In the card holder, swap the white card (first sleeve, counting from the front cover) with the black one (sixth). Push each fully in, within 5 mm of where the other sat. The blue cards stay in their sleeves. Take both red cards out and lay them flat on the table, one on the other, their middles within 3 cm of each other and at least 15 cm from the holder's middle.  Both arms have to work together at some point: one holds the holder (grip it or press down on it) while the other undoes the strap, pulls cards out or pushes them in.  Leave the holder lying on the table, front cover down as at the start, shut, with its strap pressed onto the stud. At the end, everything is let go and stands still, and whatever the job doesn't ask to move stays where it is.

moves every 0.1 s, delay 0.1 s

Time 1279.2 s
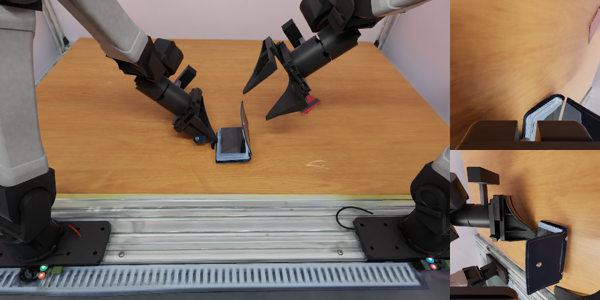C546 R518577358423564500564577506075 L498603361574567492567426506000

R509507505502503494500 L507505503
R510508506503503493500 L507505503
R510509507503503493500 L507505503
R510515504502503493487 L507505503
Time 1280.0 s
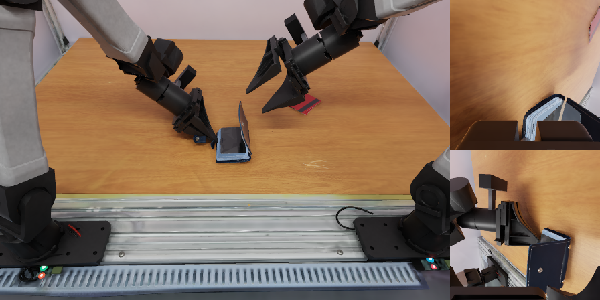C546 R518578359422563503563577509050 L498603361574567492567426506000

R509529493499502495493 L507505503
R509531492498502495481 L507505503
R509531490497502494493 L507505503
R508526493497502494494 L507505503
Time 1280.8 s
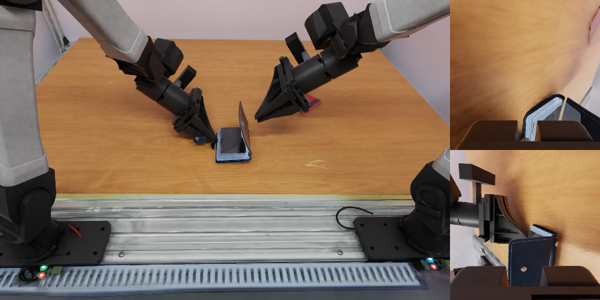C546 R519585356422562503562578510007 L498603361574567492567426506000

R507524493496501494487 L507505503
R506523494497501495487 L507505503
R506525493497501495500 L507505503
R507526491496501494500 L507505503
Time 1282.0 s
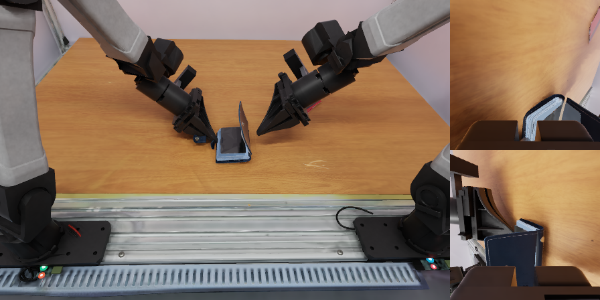C546 R520593352424564500564576507000 L498603361574567492567426506000

R503505501 L507505503
R501502501 L507505503
R501501500 L507505503
L507505503
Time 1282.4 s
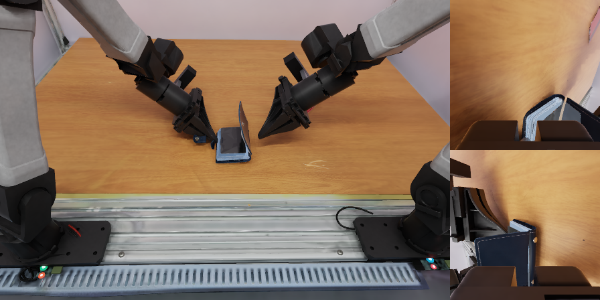C546 R521594353425566500566575507000 L498603361574567492567426506000

L507505503
L507505503
L507505503
L507505503
R495499498500500501500 L507505503
R491498496499500503500 L507505503
R488497494499499503500 L507505503
R487496494498500504500 L507505503
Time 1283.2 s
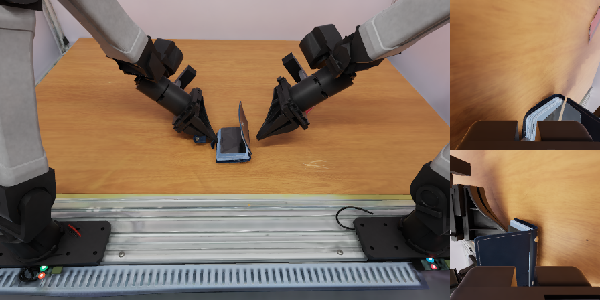C546 R520595352425566500566575508000 L498603361574567492567426506000

R486496494497500504500 L507505503
R485495493496500505500 L507505503
R486497494496501504500 L507505503
R488499495497501503500 L507505503
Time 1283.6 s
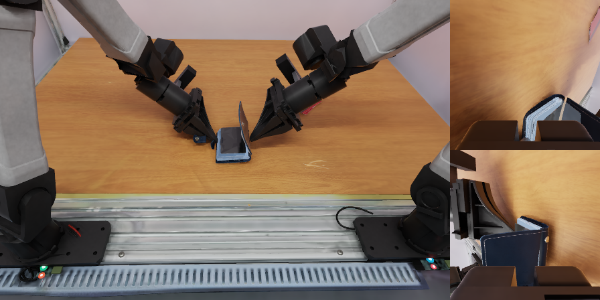C546 R516594350423564499564576509000 L498603361574567492567426506000

R489500496497501502500 L507505503
R490501497497501501500 L507505503
R491503498498501501500 L507505503
R492504501 L507505503
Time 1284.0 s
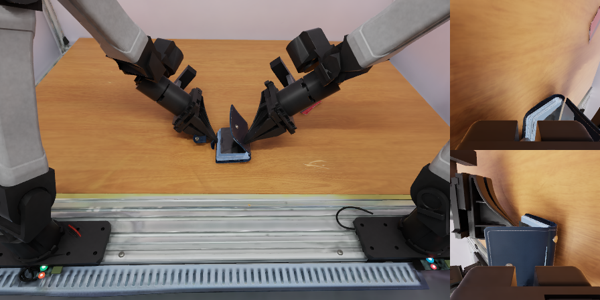C546 R513595349423563497563577508000 L498603361574567492567426506000

R493505501 L507505503
R494506500 L507505503
R495506500 L507505503
R496506500 L507505503
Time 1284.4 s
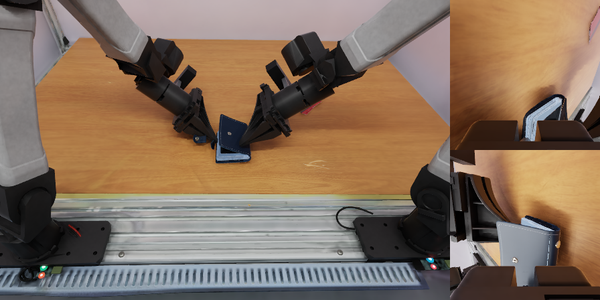C546 R511597349422563497562578508000 L498603361574567492567426506000

R497506501 L507505503
R497506501 L507505503
R497503500 L507505503
R498501500 L507505503
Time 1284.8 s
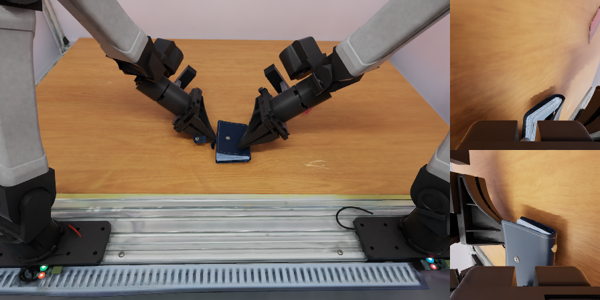C546 R511599349422563497563578508000 L498603361574567492567426506000

R498501501 L507505503
R498503501 L507505503
R497505501 L507505503
R497506501 L507505503
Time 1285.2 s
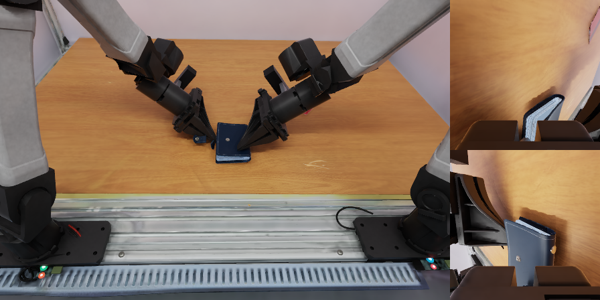C546 R510600349422563497562578508000 L498603361574567492567426507000

R498507501 L505503502
R498508501 L503502501
R499508501 L502500501
R500508500 L500499500503500501500
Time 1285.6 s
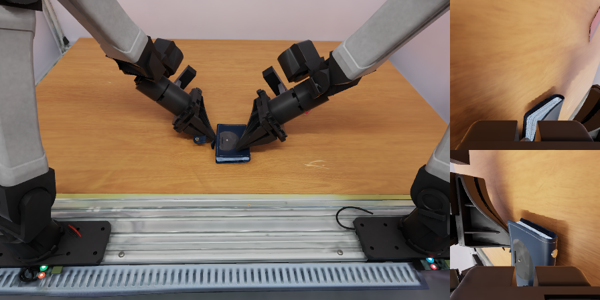C546 R509600349421561497561579508000 L498603361574567492567426507000

R501508500499502498500 L498496501503500501500
R501508500499502498500 L496494501503500501500
R501508500499502498500 L494491502503500501500
R501508500499502498500 L493488504504500501500
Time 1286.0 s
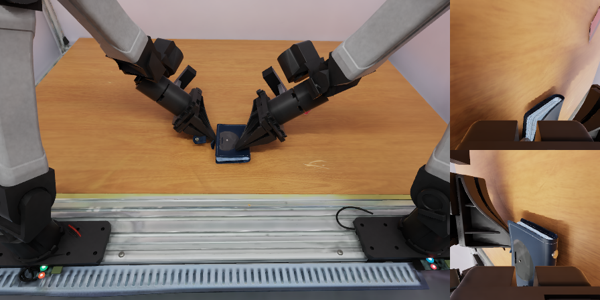C546 R509600349421561497560579508000 L498603361574567492567426506000

R501507500499502497500 L490481504505500498500
R502507500499502497500 L487474504506500496500
R502507500499502497500 L484468505507499493500
R503507500500502497500 L484462508509499491500
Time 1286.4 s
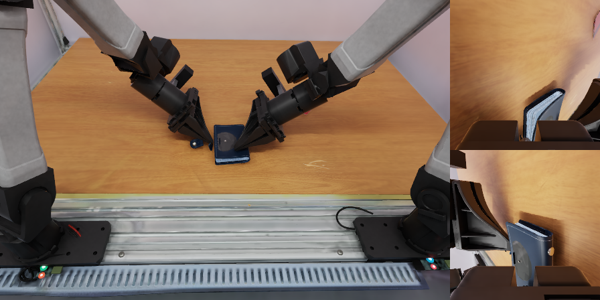C546 R509600349420560497560580507000 L494601359571569490570429506000

R503507500500501497500 L482468508509499491500
R503507500500501497500 L481474507509499490500
R503507500500501497500 L485476506508500489500
R503506501500501497500 L489474504507501488500
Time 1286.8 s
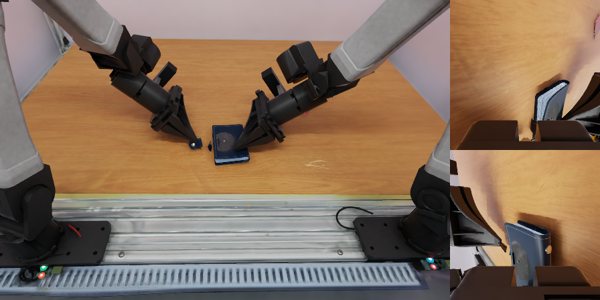C546 R508600349420560497560580507000 L486600358571570493570429507000

R503506501 L492474505507502488500
R503506501 L498473507508502488500
R503506501 L501472509508502487500
R503506501 L502472508507501487500
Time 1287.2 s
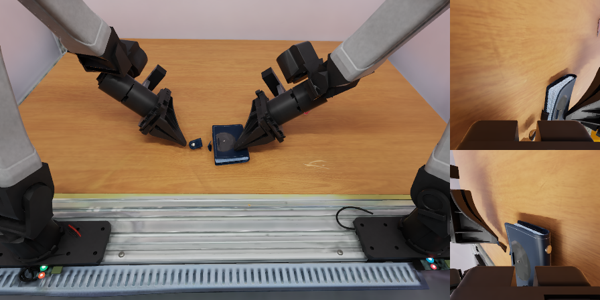C546 R508600349420560497560580507000 L481601356572569493570428507000

R503506501 L500472508507500487500
R503506501 L500473508506500488500
R503506501 L500472508506500488500
R503506501 L501472509507500488500
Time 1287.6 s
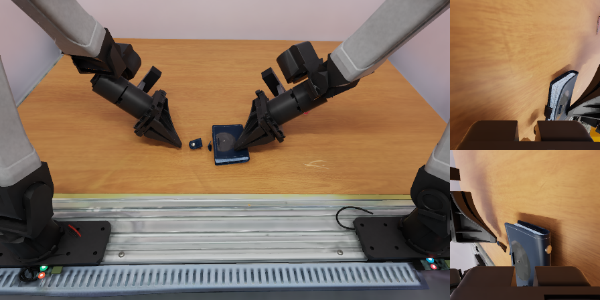C546 R508600349420560497560580507000 L478601355573568492568427507000

R503506500 L504472510508500488500
R503506500 L506472511507500489500
R503506501 L508471512507500489500
R503506501 L508471513507500489500
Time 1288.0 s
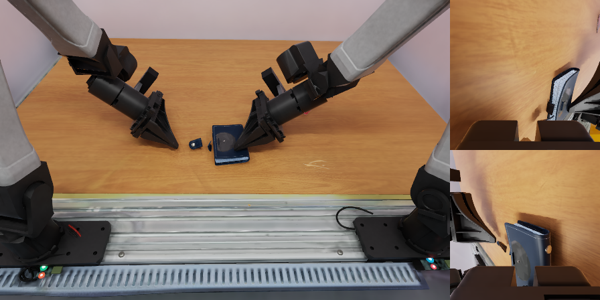C546 R508600349420560497560580507000 L476601355573567492568427506000

R503506500 L509471514507499489500
R503506501 L509471514507499489500
R503506501 L508474513507499490500
R503506500 L507480511505499492500
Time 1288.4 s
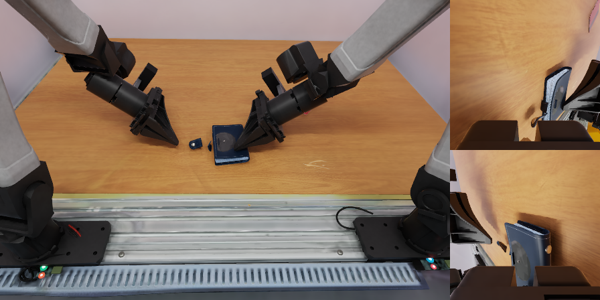C546 R508600349420560497560580507000 L477598355576565494565424504000

R503506500 L505487507502499495500
R503506501 L503493504500499497500
R503506501 L502497502
R503506500 L501499502
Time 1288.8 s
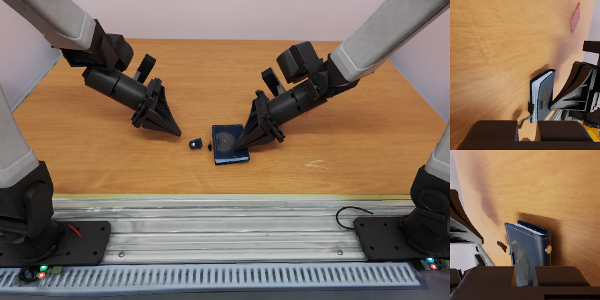C546 R508600349420560497560580507000 L478594357580560496561420502000

R503506501
R503506500
R503506501
R503506501
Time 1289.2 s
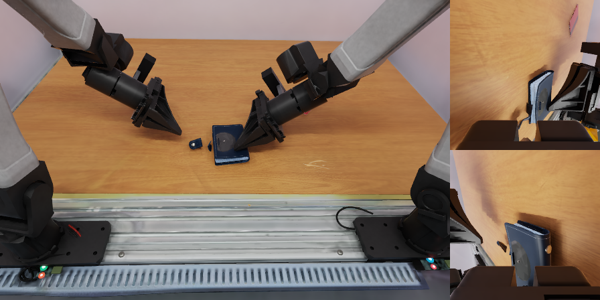C546 R508600349420560497560580507000 L479593358580560496560420502000

R503506501 L501507498501498500500
R503506500 L502512495501496499500
R503506500 L502518486497494498500
R503506500 L501522477492493498500
R503506501 L502518479491495499500
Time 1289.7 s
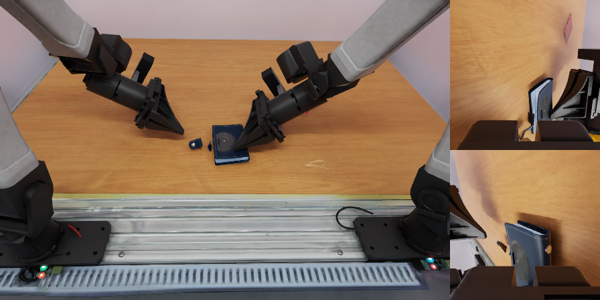C546 R508600349420560497560580507000 L479596360581558505558419498000

R503506501 L503514483491498500500
R503506500 L503513487492499500500
R503506501 L503515487493500501500
R503506501 L505516485492501501500
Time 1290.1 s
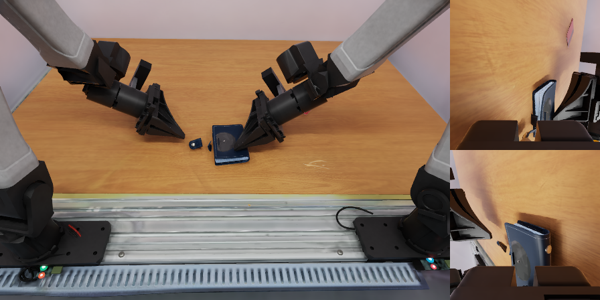C546 R508600349420560497560580507000 L480598360582556508557418501000

R503506501 L509516483492501501500
R503506500 L511514484492501502500
R503506501 L511514483492501502500
R503506501 L506515484492500503500
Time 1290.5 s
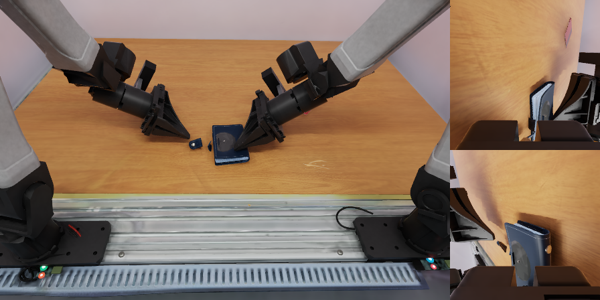C546 R508600349420560497560580507000 L483598360583555507555417500000

R503506500 L501516485492500503500
R503506500 L500514485492499504500
R503506500 L501512485493500504500
R503506501 L502509485493500503500
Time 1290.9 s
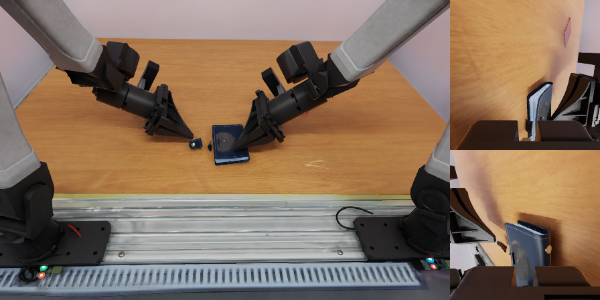C546 R508600349420560497560580507000 L484598360583555507555417502000

R503506501 L502507486494500503500
R503506500 L503501487494500504500
R503506500 L503496488495501505500
R503506500 L506494491497501506500
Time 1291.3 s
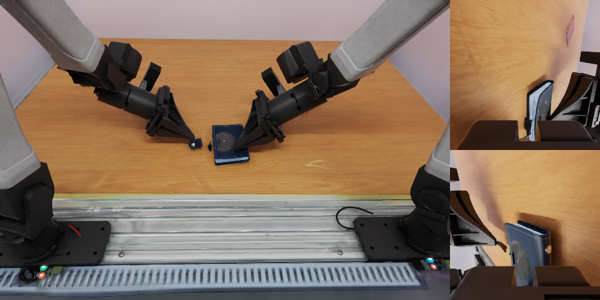C546 R508600349420560497560580507000 L485597358582557505556418506000

R503506500 L509494497500500506500
R503506501 L511496499500500506500
R503506501 L511497498499499506500
R503506500 L510498498498499507500
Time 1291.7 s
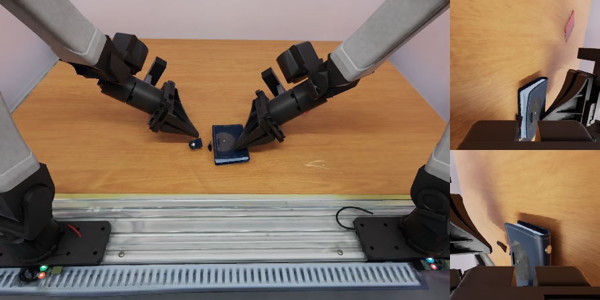C546 R508600349420560497560580507000 L488594357580560504559420505000

R503506500 L510498498498499507500
R503506501 L510497499499499507500
R503506500 L509497499499499508500
R503506501 L509498499499499509500
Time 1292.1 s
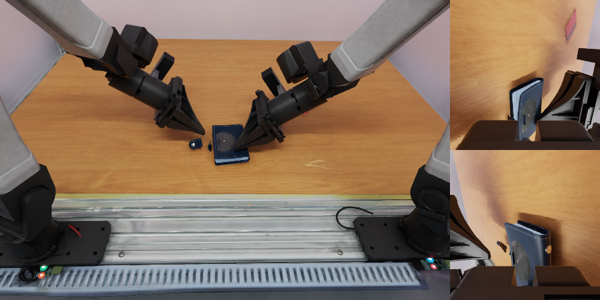C546 R508600349420560497560580507000 L491592357577564503563423506000

R503506500 L509498500499500509500
R503506501 L509500500500500508500
R503506501 L509502500500499508500
R503506500 L509503499499499508500
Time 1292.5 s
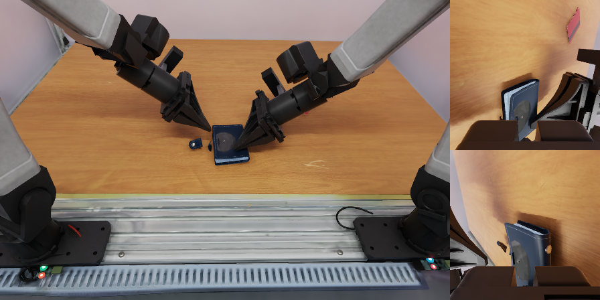C546 R508600349420560497560580507000 L495590358573568502568427506000

R503506501 L510504498499499508500
R503506501 L509506499499499506500
R503506501 L508509498499499505500
R503506501 L507512497498499504500
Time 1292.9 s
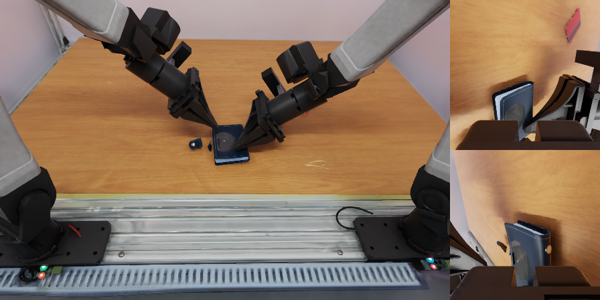C546 R508600349420560497560580507000 L498589358570571503571430506000

R503506500 L508513498498500504500
R503506501 L505513497497500504500
R503506500 L504516497497500504500
R503506500 L503517497498500503500
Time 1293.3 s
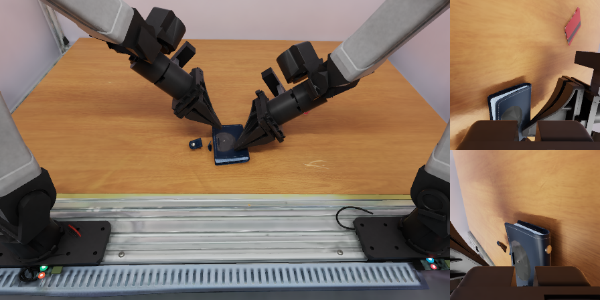C546 R508600349420560497560580507000 L500589358570572504572430506000

R503506500 L503519497498500503500
R503506500 L502520495497500504500
R503506501 L500520493496500504500
R503506501 L499518492496501504500
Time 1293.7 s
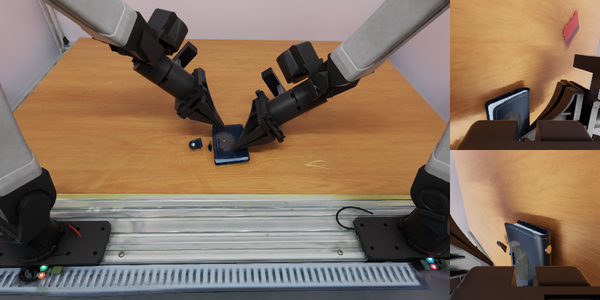C546 R508600349420560497560580507000 L501590360570571505571430505000

R503506500 L498517492496501504500
R503506501 L498517491496501504500
R503506500 L498516491496501504500
R503506500 L498516491496501504500
R503506501 L498514492496500504500
